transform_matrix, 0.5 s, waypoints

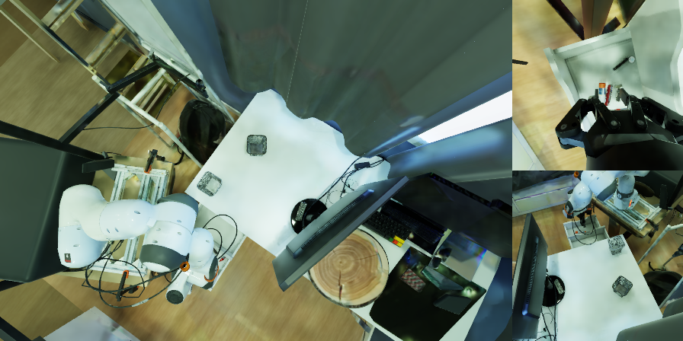R 249 -191 -108, -8 20 -98, 68 73 10, 53. Camera 543 128 1143, -2 16 -99, 99 13 0
matrix: -0.732 0.677 -0.076 0.249 0.654 0.729 0.203 -0.191 0.192 0.099 -0.976 -0.108; gripper: 0.053

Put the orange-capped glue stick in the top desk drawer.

matrix: -0.691 0.710 -0.137 0.240 0.691 0.704 0.164 -0.192 0.213 0.019 -0.977 -0.132; gripper: 0.052
